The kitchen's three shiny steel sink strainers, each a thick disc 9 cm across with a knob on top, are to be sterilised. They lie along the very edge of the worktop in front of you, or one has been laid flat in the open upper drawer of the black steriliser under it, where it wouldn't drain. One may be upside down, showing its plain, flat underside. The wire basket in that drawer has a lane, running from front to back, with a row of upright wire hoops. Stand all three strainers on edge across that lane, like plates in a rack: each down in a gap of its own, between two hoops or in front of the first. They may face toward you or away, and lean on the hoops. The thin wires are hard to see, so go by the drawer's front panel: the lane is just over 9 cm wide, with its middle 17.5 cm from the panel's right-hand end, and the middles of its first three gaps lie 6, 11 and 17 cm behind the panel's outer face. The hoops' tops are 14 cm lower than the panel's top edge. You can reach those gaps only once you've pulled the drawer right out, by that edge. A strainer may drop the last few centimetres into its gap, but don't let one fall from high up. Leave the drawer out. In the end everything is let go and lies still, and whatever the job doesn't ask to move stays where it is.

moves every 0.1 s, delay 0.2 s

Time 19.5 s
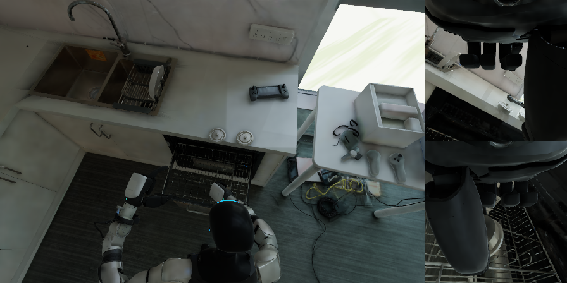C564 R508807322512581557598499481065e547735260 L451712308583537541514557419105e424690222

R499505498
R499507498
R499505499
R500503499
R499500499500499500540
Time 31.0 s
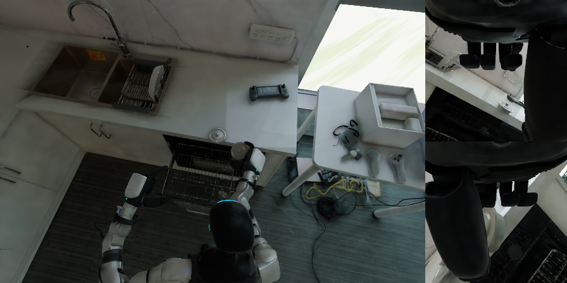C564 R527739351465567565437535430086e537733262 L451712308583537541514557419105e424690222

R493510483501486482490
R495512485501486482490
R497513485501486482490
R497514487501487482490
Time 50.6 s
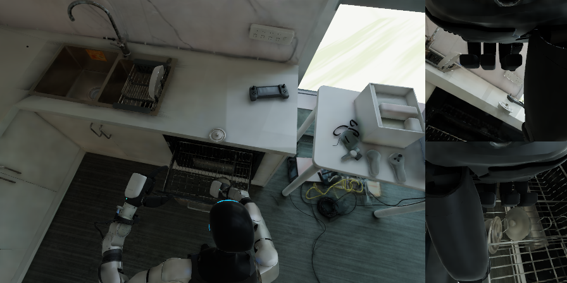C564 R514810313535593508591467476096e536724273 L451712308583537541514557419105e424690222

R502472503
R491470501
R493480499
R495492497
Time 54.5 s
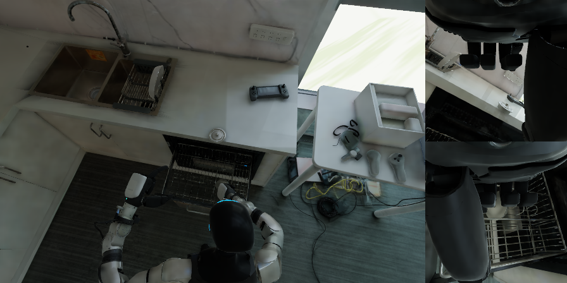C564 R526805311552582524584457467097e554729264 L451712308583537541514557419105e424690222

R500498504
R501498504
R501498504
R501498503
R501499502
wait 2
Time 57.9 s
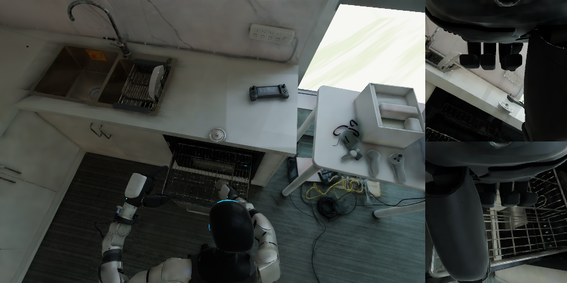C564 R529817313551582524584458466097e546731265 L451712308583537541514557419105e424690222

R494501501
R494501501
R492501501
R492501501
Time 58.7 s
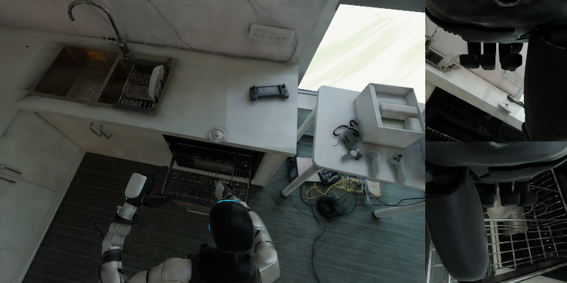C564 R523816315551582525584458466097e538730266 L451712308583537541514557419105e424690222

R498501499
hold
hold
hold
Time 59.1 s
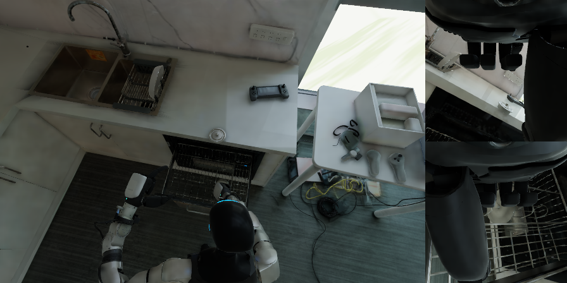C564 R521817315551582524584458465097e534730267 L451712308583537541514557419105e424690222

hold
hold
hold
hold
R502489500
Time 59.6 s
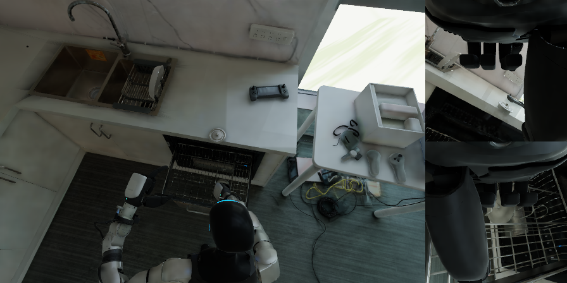C564 R521817316552582525584458466097e535730267 L451712308583537541514557419105e424690222

R503478500
R498469500
R487465500500500504500
R489465502500506510500
R490466503501512516500
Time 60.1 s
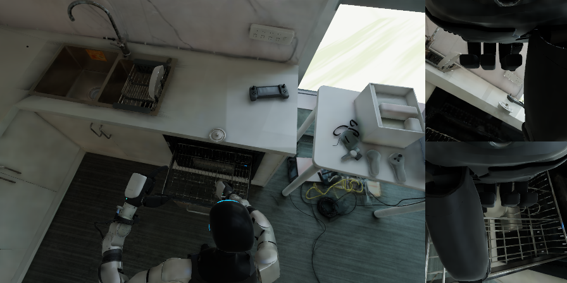C564 R525810316554580525582455466097e545730267 L451712308583537541514557419105e424690222

R492466506501516520500
R491464510502517521500
R493462514503517522500
R494461515503518522500
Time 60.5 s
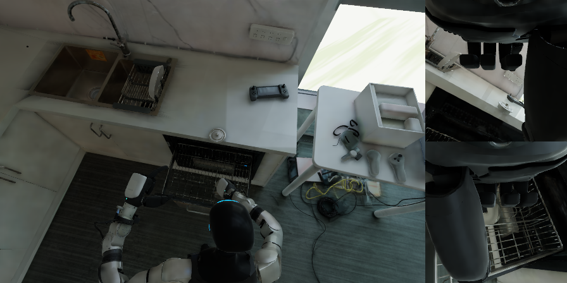C564 R524800316545587518584466457097e554728265 L451712308583537541514557419105e424690222

R495460517503518521500
R495459518503518521500
R497460519503518521500
R499460520503518521500
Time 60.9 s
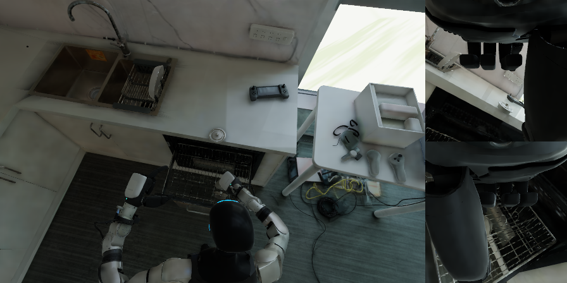C564 R522790319528595512580483442097e560727263 L451712308583537541514557419105e424690222

R499459521503518521500
R501459521503518521500
R501460522504518520500
R502460522504518520500
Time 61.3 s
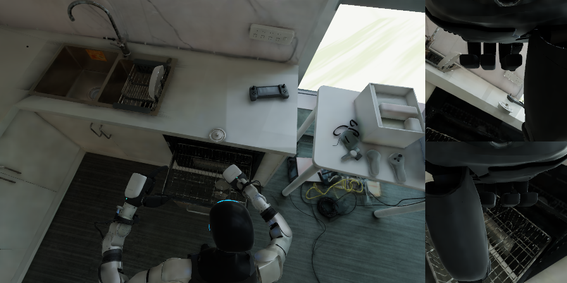C564 R521779324509599508569499428097e563726262 L451712308583537541514557419105e424690222

R502460523503518520500
R502461522503518520500
R502462522503518520500
R502461524504518520500
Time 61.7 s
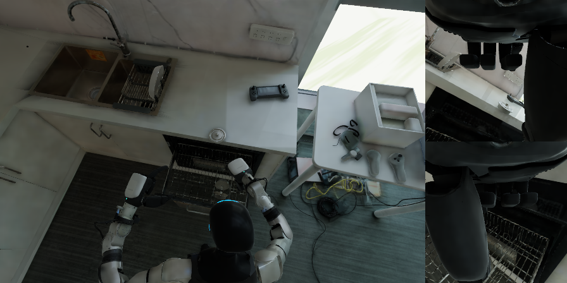C564 R521769329490599508552512416097e563726261 L451712308583537541514557419105e424690222

R503463524504518520500
R503463524503518520500
R503463524504518520500
R503464524504518519500
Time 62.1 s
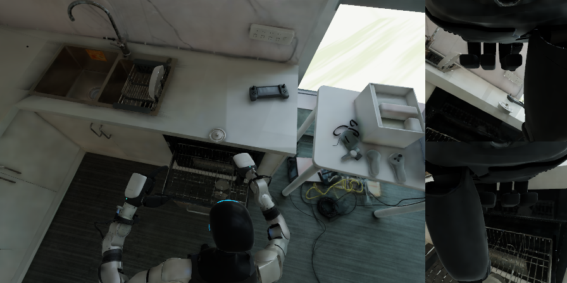C564 R520760336472595512531521407097e561727262 L451712308583537541514557419105e424690222

R503466523504518519500
R503467524504518519500
R504469524504518519500
R504471523504518518500
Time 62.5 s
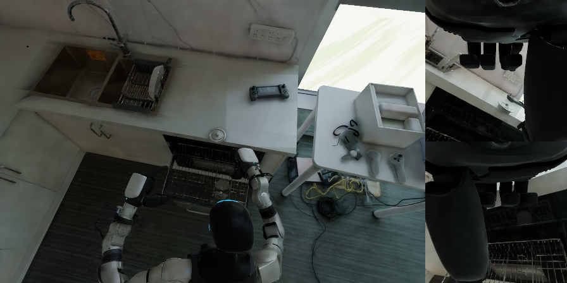C564 R518751342455587519507525403097e556729264 L451712308583537541514557419105e424690222

R504475522503518518500
R504477521503518518500
R504479521503518518500
R503480521503518518500
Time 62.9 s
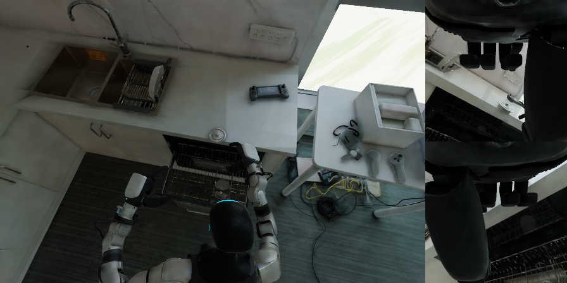C564 R516744349442576530483525405097e550729266 L451712308583537541514557419105e424690222

R501482520502517517500
R500485519502517517500
R499488518502517517500
R499489517502516517500
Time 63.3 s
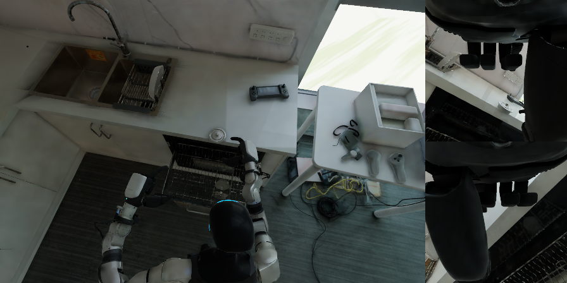C564 R515739356435562543459519411097e542729268 L451712308583537541514557419105e424690222

R501491512502511511500
R499492511502510509500
R497492510503509509500
R494491510503509510500
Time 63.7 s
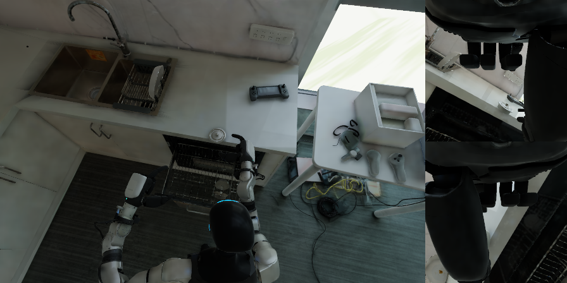C564 R514738361434551555441510420097e534728269 L451712308583537541514557419105e424690222

R496491507503505506500
R497490507504505505500
R495490508504506505500
R493490509504507507500
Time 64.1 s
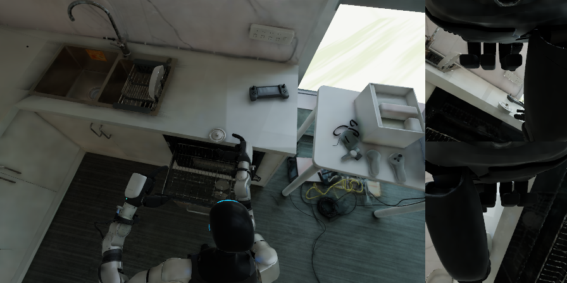C564 R513739363435545561433502426097e529727269 L451712308583537541514557419105e424690222

R492490508504507507500
R495490506504504505500
R496489504504502502500
R496487503504499500500
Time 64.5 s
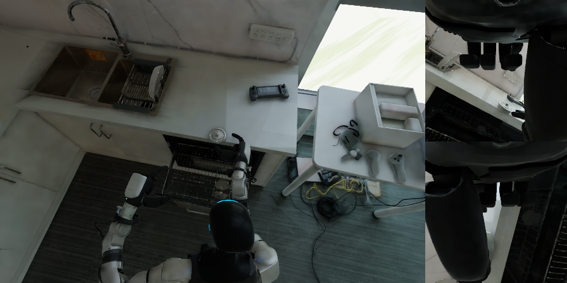C564 R512740365437539567426497432097e526726269 L451712308583537541514557419105e424690222

R497486503504499499500
R495486502504498499500
R494486502504498499500
R496488502503499499500
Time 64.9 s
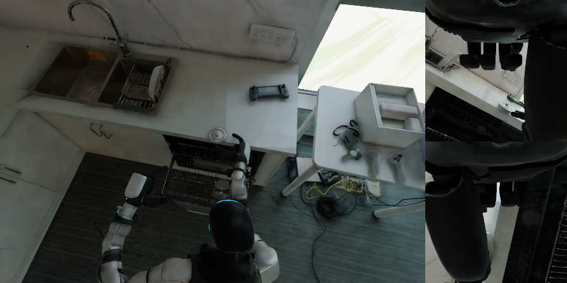C564 R512740366437538568425495433097e525726268 L451712308583537541514557419105e424690222

R497491501
R499495501
hold
hold
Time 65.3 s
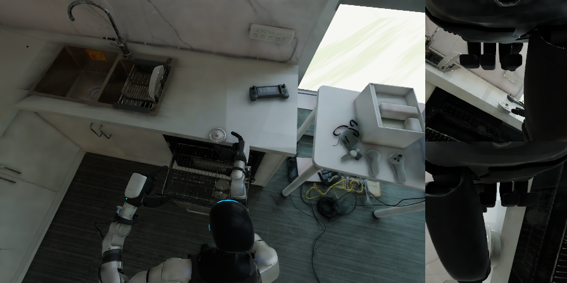C564 R511737366436536568426498432097e525725269 L451712308583537541514557419105e424690222

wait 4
R494503506
R488505512499501499500
R490506510
R491508509498501499500
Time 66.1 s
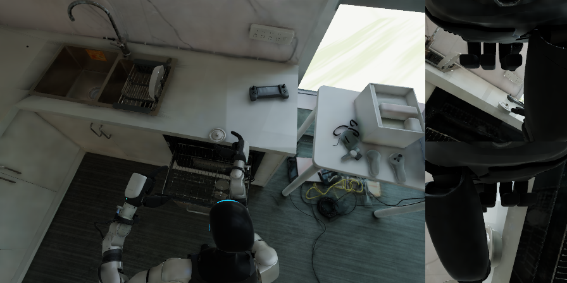C564 R510737367437537569426499433097e525724270 L451712308583537541514557419105e424690222

R490507508
R490506510
R494505506
R496505505499501500500
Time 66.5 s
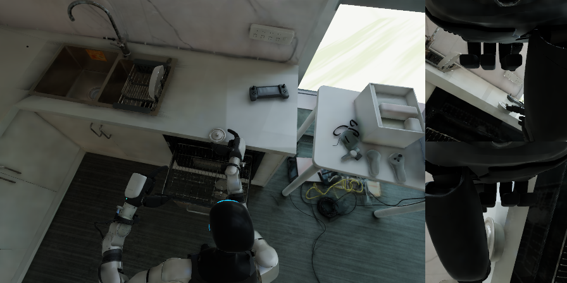C564 R506739371438539568426499433097e524720273 L451712308583537541514557419105e424690222

R496503505
R494503506499501500500
R495504505
R495505505499501500500
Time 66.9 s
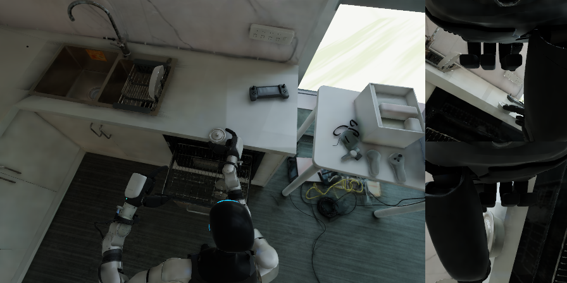C564 R504740373439540568425498434097e524716275 L451712308583537541514557419105e424690222

R496504504
R497504502499501500460
R497505500500501501460
R499503500500501501478
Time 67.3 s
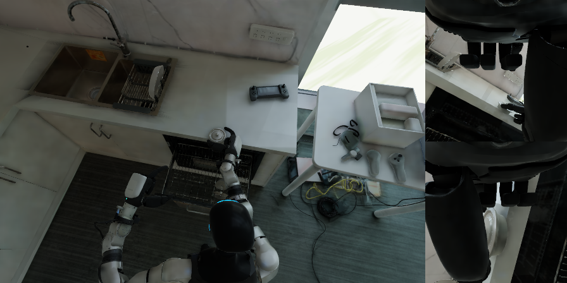C564 R502740374440541568425499434092e525709279 L451712308583537541514557419105e424690222

R500502500500500501478
R500502500499500501478
hold
R500502500
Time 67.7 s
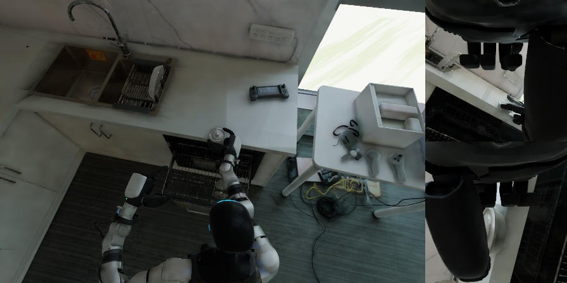C564 R502741374440540569424499435086e526707280 L451712308583537541514557419105e424690222

hold
hold
hold
hold
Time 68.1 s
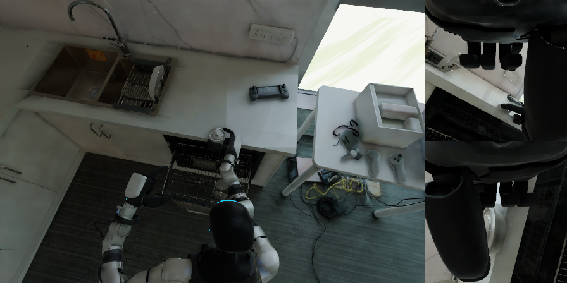C564 R502741374440540569424498435086e525708279 L451712308583537541514557419105e424690222

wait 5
R498497500
R499496496
R500492492
R499485481501498498490e482546473
R500475471502496496490
R500479468503489491490
R498479469506484487490
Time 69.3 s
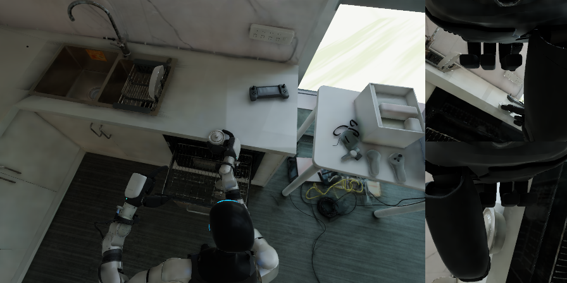C564 R501741370439542567425498434086e523717274 L451712308583537541514557419105e424690222

R495481470509481485490
R490484469508480485490
R489489469508479485490
R490494468507479485490
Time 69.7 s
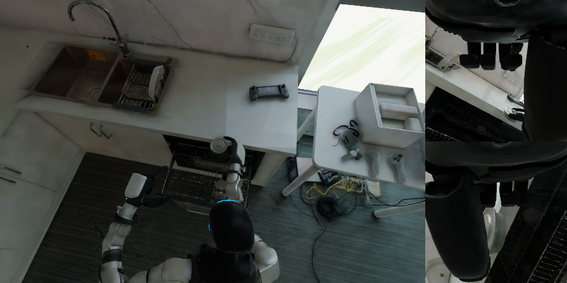C564 R503740359435550557438509422086e527728266 L451712308583537541514557419105e424690222

R491499468507479486490
R491501469507479486490
R492503470508479487490
R494505470508480487490
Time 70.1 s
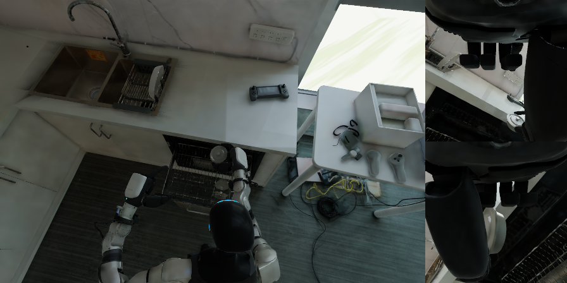C564 R503742348433560544461521410086e537734261 L451712308583537541514557419105e424690222

R495507471507480487490
R495509472506480487490
R496512473506480488490
R498515474506480488490
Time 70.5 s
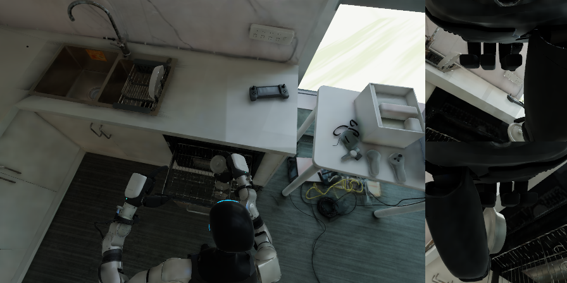C564 R502748337435570531489531406086e548737256 L451712308583537541514557419105e424690222

R499516475506480488490
R500518476506480488490
R501521477505481488490
R501522479505481488490
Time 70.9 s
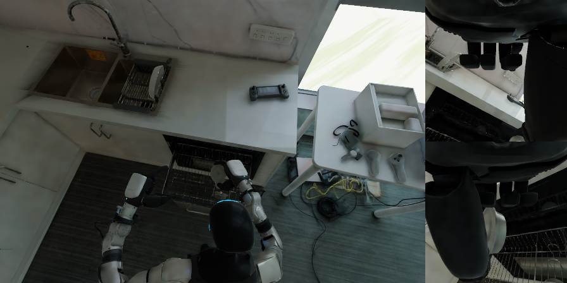C564 R502755327442580519518535408086e556736252 L451712308583537541514557419105e424690222

R502523481505482489490
R503525482505482488490
R503525484505482488490
R503526486505482488490
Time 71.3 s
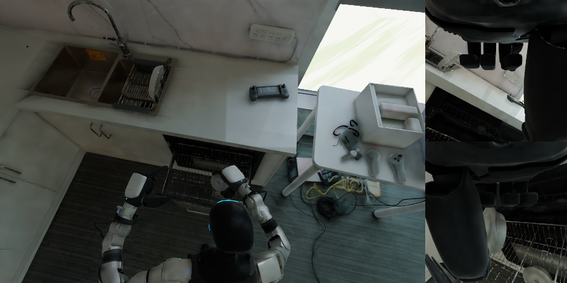C564 R503766319453588510546533418086e562733251 L451712308583537541514557419105e424690222

R503526488505482488490
R503527489505482488490
R503528491504483488490
R504529492504483488490
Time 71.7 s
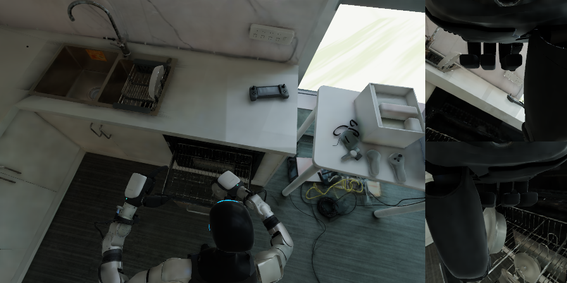C564 R504777313468595505570527433086e564731254 L451712308583537541514557419105e424690222

R503530493503483488490
R502530493503483489490
R501530495502483489490
R502530497502484489490
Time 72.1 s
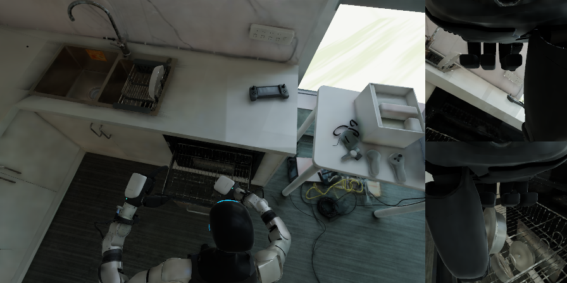C564 R505788310485599505587515453086e561729260 L451712308583537541514557419105e424690222

R501520498501490493490
R502518498501492495490
R499514501501493496490
R498514503501493496490
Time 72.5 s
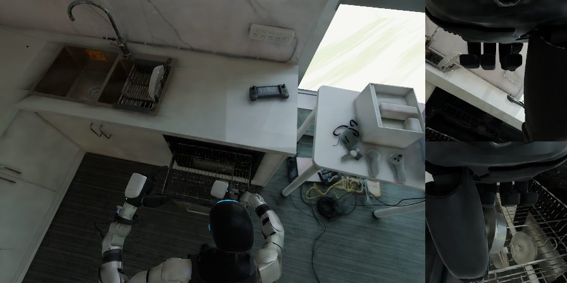C564 R507799308499600507596503473086e555727266 L451712308583537541514557419105e424690222

R498510501500496498490
R499508499
R497505499499502503490
R493504500499503505490
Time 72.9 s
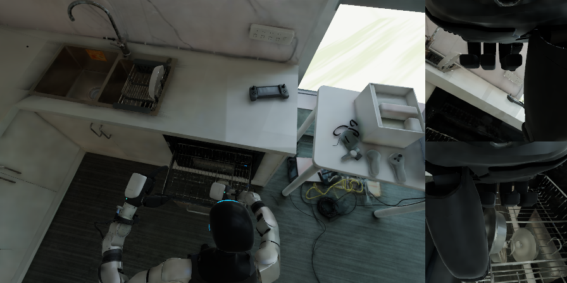C564 R507804308506599509598495483086e549727269 L451712308583537541514557419105e424690222

R493504500499503505490
R494503501500503505490
R495503501500503504490
R494501502500504504490
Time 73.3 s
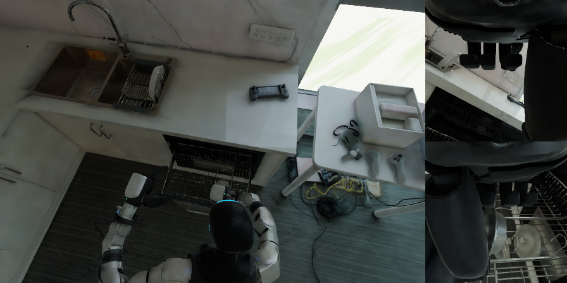C564 R507807306506599508599495484086e547727269 L451712308583537541514557419105e424690222

R495500502499504504490
R493497502499503505490
R496497501499503504490
R494496501499503504490
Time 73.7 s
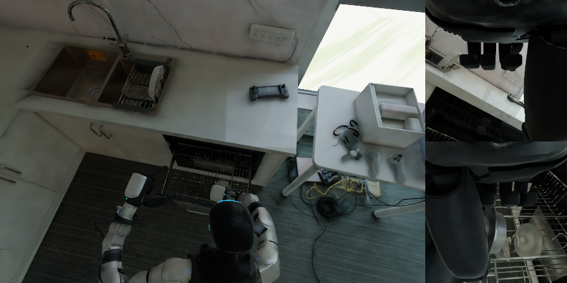C564 R507808306506599509599495483086e546727269 L451712308583537541514557419105e424690222

R494496501499503504490
R495497501499503504490
R495498500499502503490
R497499499
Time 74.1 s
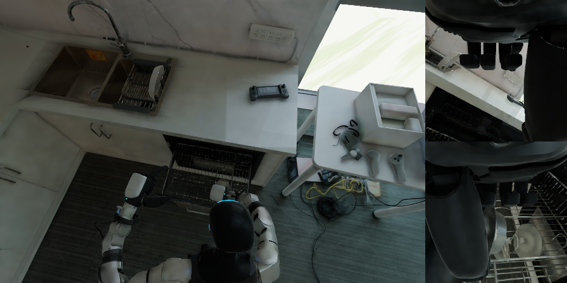C564 R507808307505599509598497482086e546727269 L451712308583537541514557419105e424690222

hold
hold
hold
hold
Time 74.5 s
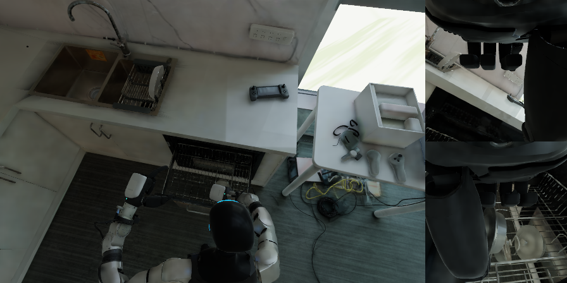C564 R506808307503600508598498481086e546727269 L451712308583537541514557419105e424690222

R500501497
R499502495
R499502496
R499503498
R500504499
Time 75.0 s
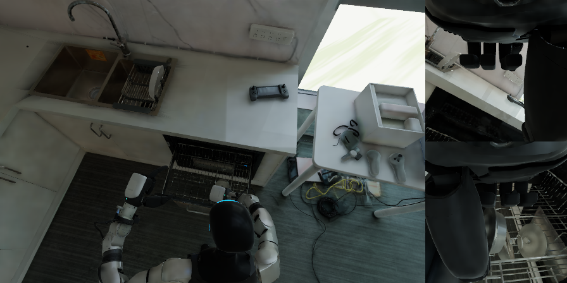C564 R506808305503600507598498481086e547728268 L451712308583537541514557419105e424690222

R500504499
R501503499
R502503499
R501502499501500500525
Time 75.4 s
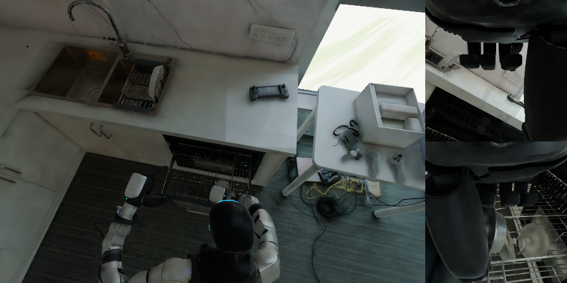C564 R506809305503600508598499480086e547729268 L451712308583537541514557419105e424690222

R501502499501500499525
R501501500500499499518
R501501501500500499506
R503502500500500499505
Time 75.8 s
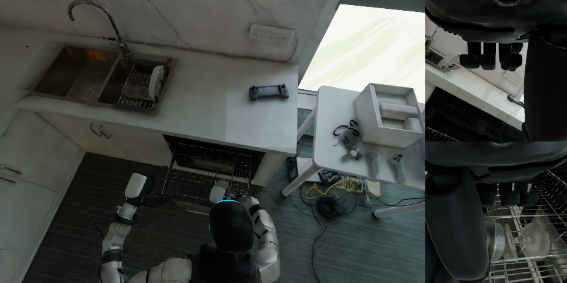C564 R505809304502600508598499480094e547729267 L451712308583537541514557419105e424690222

hold
hold
hold
hold
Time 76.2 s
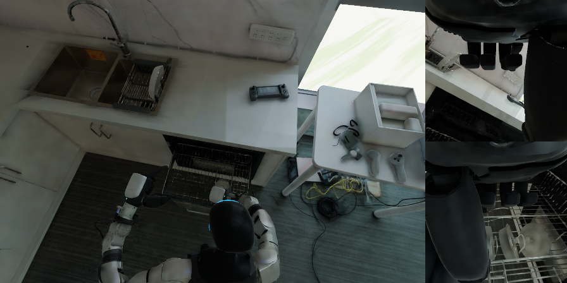C564 R505810304503600508598499481095e547729267 L451712308583537541514557419105e424690222

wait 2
R501487503
R502474507
R504456509
R502445508
R509440505500500503500
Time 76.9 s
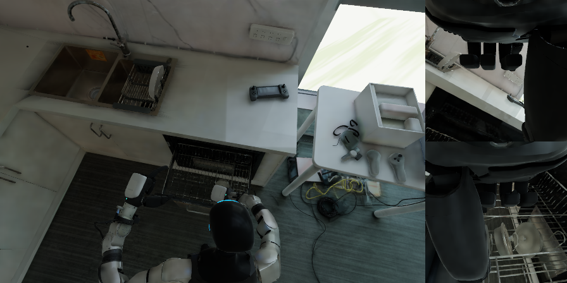C564 R508805306506599509598496481095e552728267 L451712308583537541514557419105e424690222

R514439503500500504500
R523443501500500504500
R528446500500499504500
R535452498500499504500
